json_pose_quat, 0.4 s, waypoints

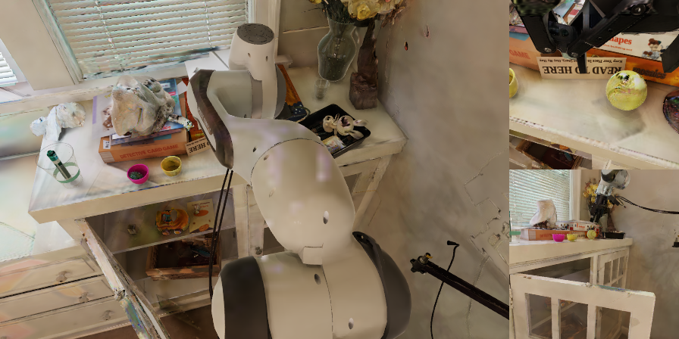R 746 -273 114, 30 1 -95, 4 -100 0, 83. Camera 148 -3 747, 55 -30 -78, -48 -88 0
{"arm": {"position": [0.746, -0.273, 0.114], "rotation": [0.002, -0.988, -0.018, -0.152], "gripper": 0.083}}

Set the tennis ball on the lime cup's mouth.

{"arm": {"position": [0.754, -0.292, 0.103], "rotation": [-0.001, -0.988, 0.004, -0.157]}}
